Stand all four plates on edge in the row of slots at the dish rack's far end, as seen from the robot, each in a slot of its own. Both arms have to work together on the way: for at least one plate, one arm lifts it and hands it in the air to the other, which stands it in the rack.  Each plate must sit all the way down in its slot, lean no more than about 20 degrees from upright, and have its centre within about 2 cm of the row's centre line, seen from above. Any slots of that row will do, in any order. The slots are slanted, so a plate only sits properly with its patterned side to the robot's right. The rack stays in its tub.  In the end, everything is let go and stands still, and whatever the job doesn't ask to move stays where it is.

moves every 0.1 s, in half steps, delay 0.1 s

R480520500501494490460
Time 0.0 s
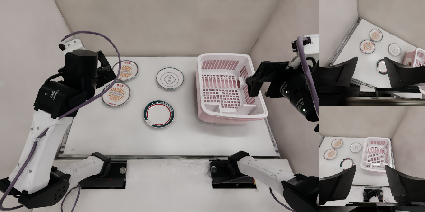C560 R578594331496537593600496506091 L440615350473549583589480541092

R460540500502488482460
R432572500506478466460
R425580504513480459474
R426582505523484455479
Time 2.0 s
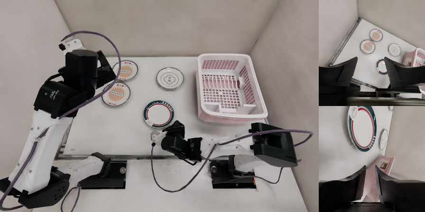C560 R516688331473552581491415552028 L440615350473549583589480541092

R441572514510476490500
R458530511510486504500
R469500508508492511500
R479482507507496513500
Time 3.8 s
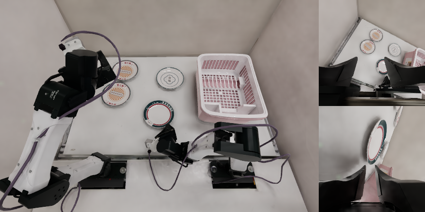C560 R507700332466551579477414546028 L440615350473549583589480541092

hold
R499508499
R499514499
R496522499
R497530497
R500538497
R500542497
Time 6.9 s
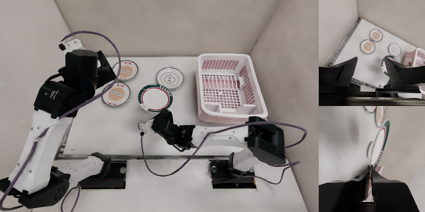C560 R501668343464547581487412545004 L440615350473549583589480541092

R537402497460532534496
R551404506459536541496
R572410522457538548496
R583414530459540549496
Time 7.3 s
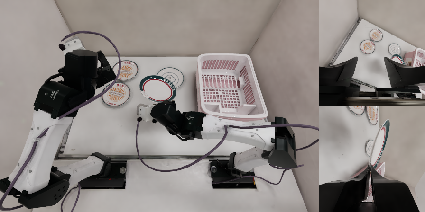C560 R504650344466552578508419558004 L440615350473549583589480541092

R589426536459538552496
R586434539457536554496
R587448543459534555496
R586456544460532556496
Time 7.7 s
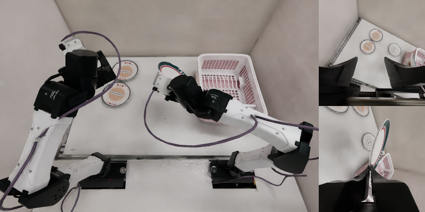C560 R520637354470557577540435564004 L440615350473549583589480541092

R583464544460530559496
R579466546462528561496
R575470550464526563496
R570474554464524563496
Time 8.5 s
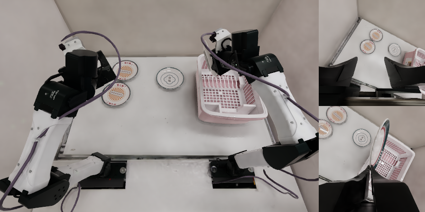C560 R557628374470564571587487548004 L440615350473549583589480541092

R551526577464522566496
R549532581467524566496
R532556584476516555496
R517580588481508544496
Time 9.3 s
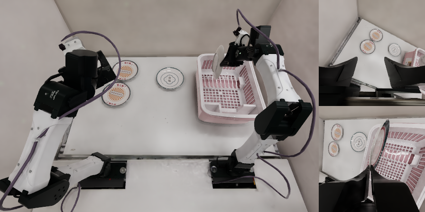C560 R574647394462568562592531523004 L440615350473549583589480541092

R467500524508494511496
R473500521507494510496
R474504514503494508496
R474506511500492508496
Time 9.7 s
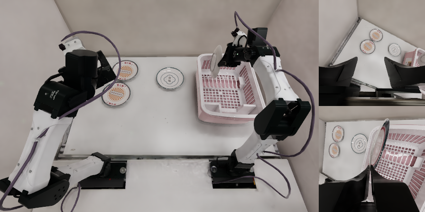C560 R573648396461566564592531524004 L440615350473549583589480541092

R477508508500492508496
R482510507500494506496
R490506504
R496504501
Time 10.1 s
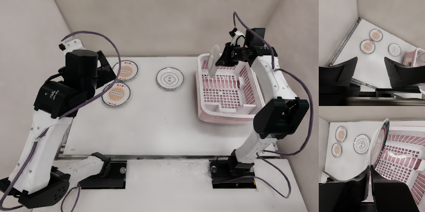C560 R570648397457564563590534526004 L440615350473549583589480541092

hold
hold
R501502499
R503502497
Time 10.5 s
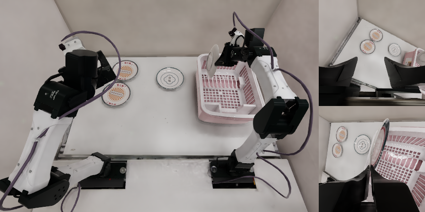C560 R569648397457564563590534527004 L440615350473549583589480541092

R503502497
R501502499
R501502499
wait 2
R504524496
R504546493
R504566490
R506560492
R507538501513500499496
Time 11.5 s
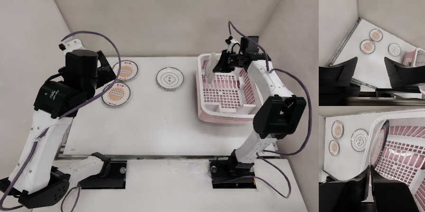C560 R569660395457568559590536524004 L440615350473549583589480541092

R507522510516498499496
R510512507514496497496
R513510504511494497496
R516516501507492496496
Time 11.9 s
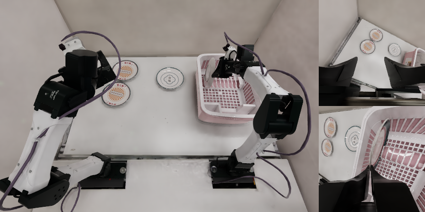C560 R571669396459568561591533525004 L440615350473549583589480541092

R516522499507492496496
R513528499506492497496
R511534500504494499496
R508528500
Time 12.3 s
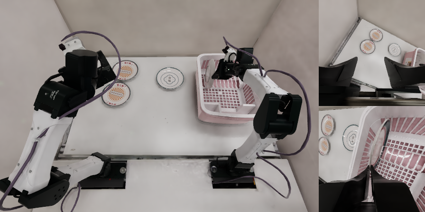C560 R572672396458567562591531528004 L440615350473549583589480541092

R507526496
R501522493496498487520
R496518493494498475520
R493512493493500476518
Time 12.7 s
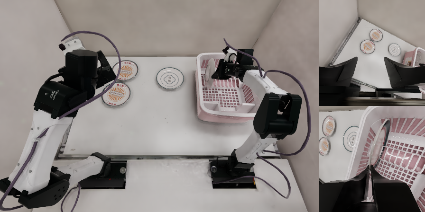C560 R572672396458565563591530529013 L440615350473549583589480541092

R489506491493500482500
R510480473494502486500
R531454461496504490500
R527422451503498477500
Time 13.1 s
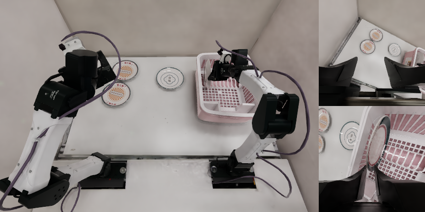C560 R569674395461570560592525530023 L440615350473549583589480541092

R513388445511490466500
R480380452519482451500
R446390460523476441500
R414438467519474434500
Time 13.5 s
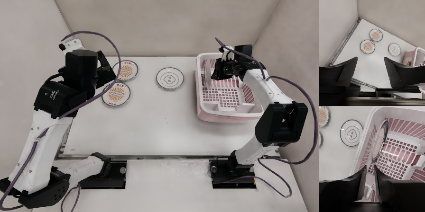C560 R568662389467571562593512535023 L440615350473549583589480541092

R408484473516476431500
R424520488517484427500
R435534503522486425500
R442554518524488425500
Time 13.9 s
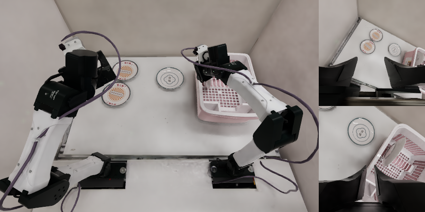C560 R546658384474572564583483553023 L440615350473549583589480541092

R445570527524488425500
R449580531524486425500
R450580532527486425500
R453578535530484428500
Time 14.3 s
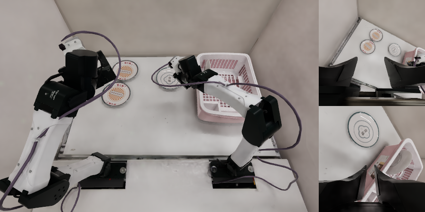C560 R531670386488572568566455560023 L440615350473549583589480541092

R453576535533484428500
R457578537533482428500
R462580538533482428500
R469580537533482431500
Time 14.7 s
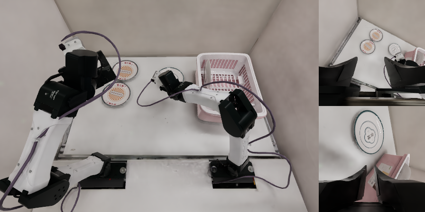C560 R519685389499566575540432561023 L440615350473549583589480541092

R476580535531482432500
R487568532527488445500
R493556530523494458500
R503524523519500473500
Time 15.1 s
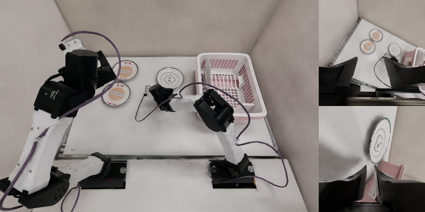C560 R513702392506558581511419557023 L440615350473549583589480541092

R507494518516504485500
R507476516514506492500
R510478510510506493500
R511484506509506492500
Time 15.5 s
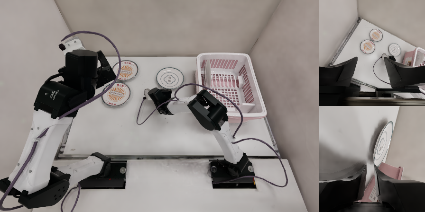C560 R512706394507554584505416553023 L440615350473549583589480541092

R513486504506506492500
R513488504504506493500
R508492503503504494500
R504496501
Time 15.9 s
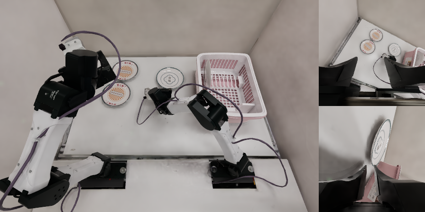C560 R513704394510551585504414551023 L440615350473549583589480541092

hold
hold
hold
hold
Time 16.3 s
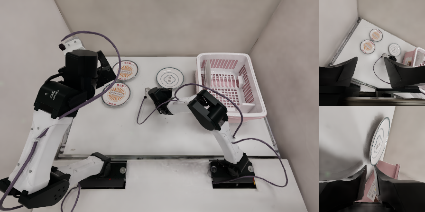C560 R514703394511550586504413550023 L440615350473549583589480541092

hold
R500504500
R500506500
R500504500
R501506499
R496514504 L480518514500500500460
R490522510 L460534528500500500460
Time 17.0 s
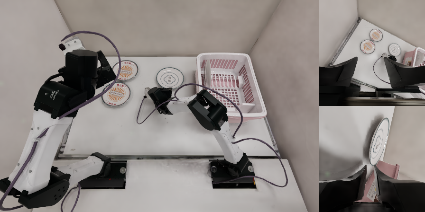C560 R513703395511550586504413550023 L440615350473549583589480540086

R490524521 L439570544500500492460
R494520531 L433588555503504480474
R501508538 L453602555506512460479
R503500542 L473606555510516445490
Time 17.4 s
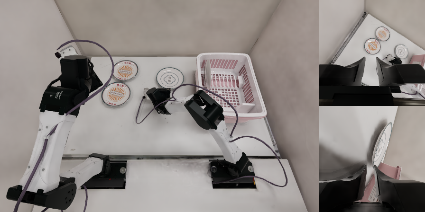C560 R511707397511550586503413550023 L428630354469556577585480549034

R510500547 L497606554514520435500
R512504547 L510606550517520429500
R510506533 L517604548519518428500
R506506520 L517606548517514427500
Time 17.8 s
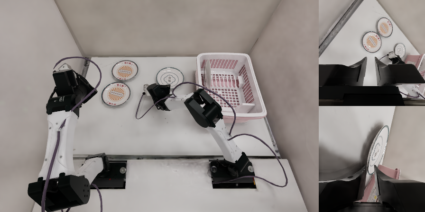C560 R511706403511549586504413549023 L421653357486566574575458551029

R503504506496496499476 L520610548517512427500
R500498503497498500477 L517610545517510427500
R501490501499498501485 L517606543519508428500
R500482500 L514602542519508428500
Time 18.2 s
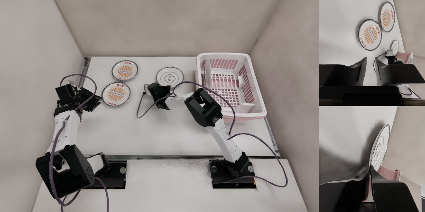C560 R512707404512550586502414551004 L421677360510569572555436554029

R500472500 L513596541520508432500
R500462500 L511592540520506435500
R503430500 L510568535523506452500
R503396500 L507548533526506466500
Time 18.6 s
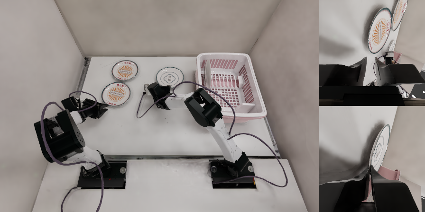C560 R512707404512551585502414551004 L423700362531564570528423557029

R504336501 L503510528527506482500
R500282506504500507496 L501484524525506492500
R494230511510500513496 L500478514518504499500
R496206510513502516496 L503480506513504499500
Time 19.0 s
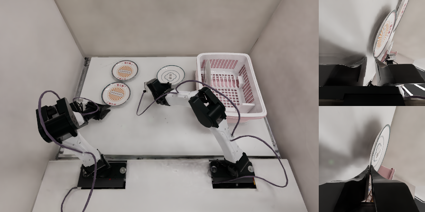C560 R512695403514555583498417555004 L423706365537556574521417552028

R521234499506510531496 L504486501510504496500
R547280485493518544496 L507488499507504496500
R571330469481522555496 L506490497506504494500
R588356461476526564496 L503494497
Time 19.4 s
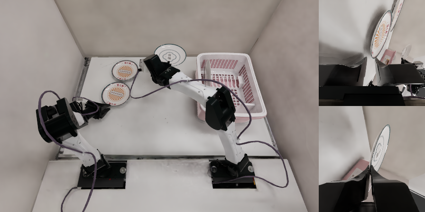C560 R510658406508552585511415551004 L423704366538553576521415549028

R605370452474528568496
R609366443476530572496
R612368431478528575496
R614372424481528578496
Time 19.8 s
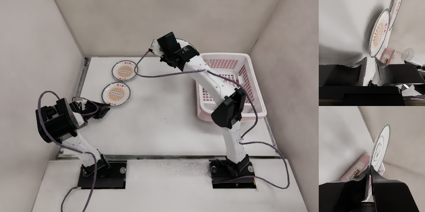C560 R524643404504564576540429558004 L423703366540551576520414547028

R619390416481528578496
R621400414483528579496
R619418416484526581496
R615434417485524579496
